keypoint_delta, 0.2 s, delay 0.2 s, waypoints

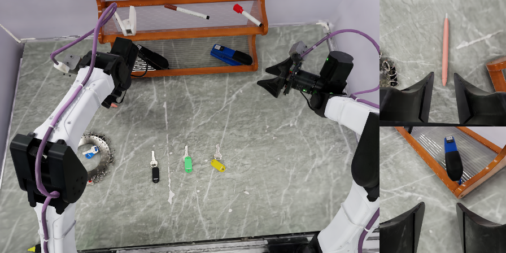R 236 683 396, -82 22 52, 54 3 84, 54. L -275 680 326, -67 71 22, 33 1 95, 36. Camera 748, -1 95 31, 100 1 0

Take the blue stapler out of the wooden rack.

R494493544496490490487470494 L500499500504501506500502498
